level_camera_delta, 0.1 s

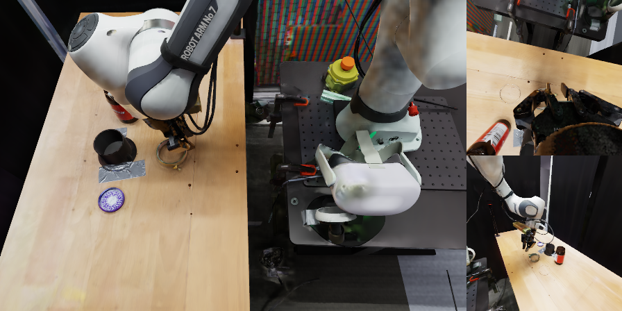R -112 632 360, 34 94 1, 18 -6 -98, 34. Camera 743, -1 89 45, 100 1 0

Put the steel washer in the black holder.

R584533431502502494499
